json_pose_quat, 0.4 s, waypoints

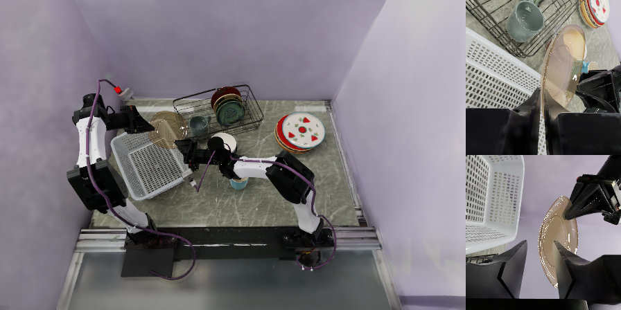R 313 202 206, 16 98 -11, -4 12 99, 37. L 371 305 255, 52 -72 -46, -44 -69 57, 6. Camera -178 3 969, 51 -2 -86, -1 -100 1
{"right": {"position": [0.313, 0.202, 0.206], "rotation": [0.072, 0.038, 0.745, 0.662], "gripper": 0.037}, "left": {"position": [0.371, 0.305, 0.255], "rotation": [0.380, 0.849, -0.103, 0.352], "gripper": 0.006}}

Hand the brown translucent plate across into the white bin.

{"right": {"position": [0.321, 0.204, 0.213], "rotation": [0.078, 0.038, 0.745, 0.661], "gripper": 0.018}, "left": {"position": [0.371, 0.306, 0.255], "rotation": [0.379, 0.850, -0.102, 0.352], "gripper": 0.000}}
